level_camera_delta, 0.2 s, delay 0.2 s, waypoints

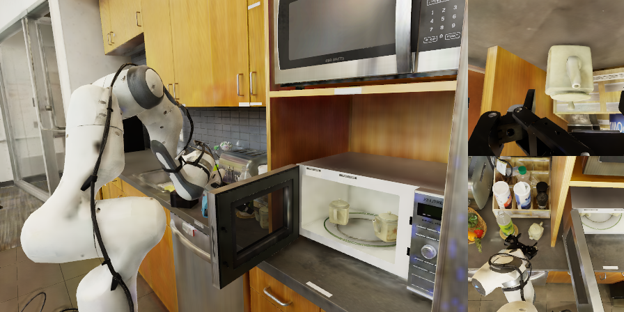R 50 423 1102, 82 57 10, -12 0 99, 86. Camera 504, -1 19 98, 100 4 0

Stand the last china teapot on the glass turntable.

R542530504500500501501
